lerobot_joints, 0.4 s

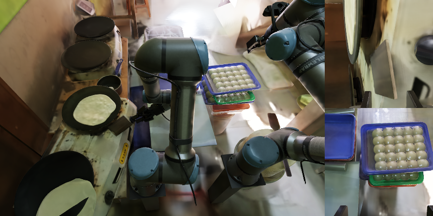R joints -74 -55 -112 -79 82 14, 371 -299 534, 45 -3 -89, 0 -100 4, 88. L joints -98 -127 -123 -74 150 -57, 356 277 110, -24 92 -31, 8 -30 -95, 44. Camera -260 182 1013, 60 -6 -80, -10 -99 0
{"right_j1.pos": -73.7, "right_j2.pos": -54.7, "right_j3.pos": -112.1, "right_j4.pos": -79.1, "right_j5.pos": 82.2, "right_j6.pos": 13.9, "right_grip.pos": 100, "left_j1.pos": -98.4, "left_j2.pos": -126.6, "left_j3.pos": -123.0, "left_j4.pos": -73.8, "left_j5.pos": 150.3, "left_j6.pos": -57.0, "left_grip.pos": 50}

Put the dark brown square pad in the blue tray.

{"right_j1.pos": -73.7, "right_j2.pos": -54.7, "right_j3.pos": -112.1, "right_j4.pos": -79.1, "right_j5.pos": 82.2, "right_j6.pos": 13.9, "right_grip.pos": 100, "left_j1.pos": -96.3, "left_j2.pos": -128.2, "left_j3.pos": -125.2, "left_j4.pos": -67.8, "left_j5.pos": 151.9, "left_j6.pos": -54.2, "left_grip.pos": 30}
